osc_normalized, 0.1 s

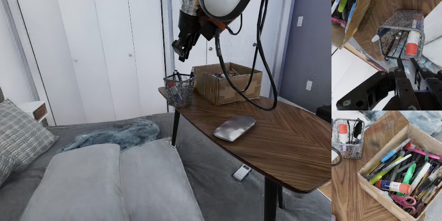R 679 211 195, 54 -5 -84, -46 82 -34, 16. Camera 32 484 313, 87 -27 -41, -31 -95 -5

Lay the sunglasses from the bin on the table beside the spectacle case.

[0.077, 0.013, -0.028, 0.131, -0.058, -0.049, 0.63]
